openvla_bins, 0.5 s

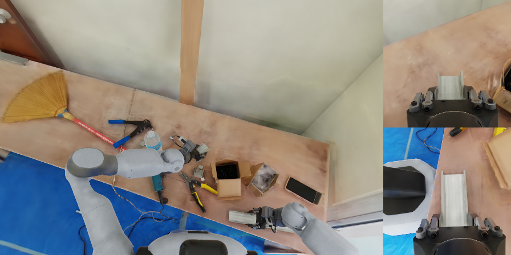R 274 450 1149, -44 35 83, 16 -87 46, 50. L 61 119 1252, 49 -7 87, 68 66 -33, 50. Camera 1242, 2 -46 -89

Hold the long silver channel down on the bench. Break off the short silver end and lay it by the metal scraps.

128 128 128 128 128 128 21 139 126 160 128 128 128 24
